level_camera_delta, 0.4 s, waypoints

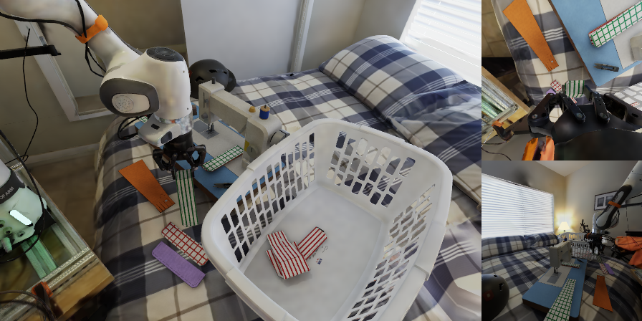R -155 545 498, -3 100 -2, 98 3 21, 47. Camera 732, 1 70 71, 100 -2 0

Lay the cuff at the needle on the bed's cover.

R518572452502479498489
